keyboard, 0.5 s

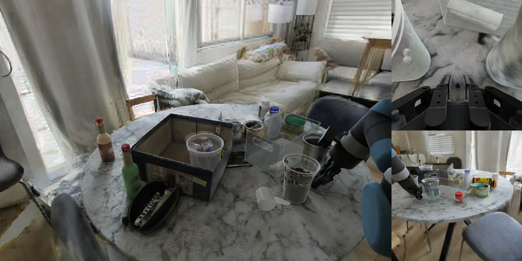R 365 495 596, -33 91 24, 61 1 79, 20. Camera 520, -1 46 89, 100 3 0

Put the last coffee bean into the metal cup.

> f1 x2
